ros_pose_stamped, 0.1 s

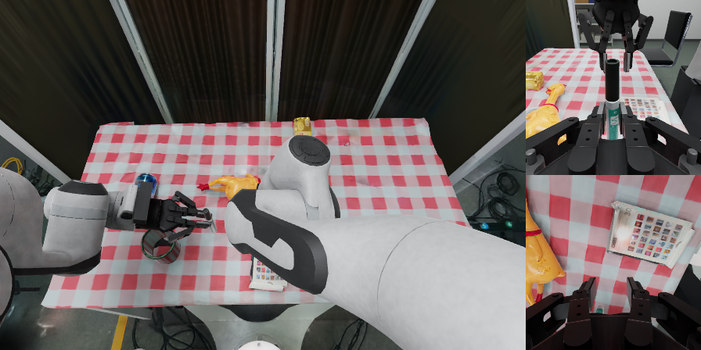R 369 3 158, -1 25 -97, -98 -21 -5, 36. L 372 144 156, 3 -94 -34, -100 -3 0, 15. Camera 106 -9 867, 49 1 -87, 2 -100 0
right_pose: {position: {x: 0.3693, y: 0.0028, z: 0.1577}, orientation: {x: -0.775, y: 0.619, z: 0.082, w: 0.095}}
right_gripper: {position: 0.0357}
left_pose: {position: {x: 0.3717, y: 0.1443, z: 0.1556}, orientation: {x: 0.587, y: -0.570, z: 0.413, w: 0.401}}
left_gripper: {position: 0.0148}

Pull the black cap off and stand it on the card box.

right_pose: {position: {x: 0.3698, y: 0.0317, z: 0.1950}, orientation: {x: -0.741, y: 0.649, z: 0.118, w: 0.126}}
right_gripper: {position: 0.0362}
left_pose: {position: {x: 0.3715, y: 0.1443, z: 0.1557}, orientation: {x: 0.587, y: -0.570, z: 0.413, w: 0.401}}
left_gripper: {position: 0.0000}
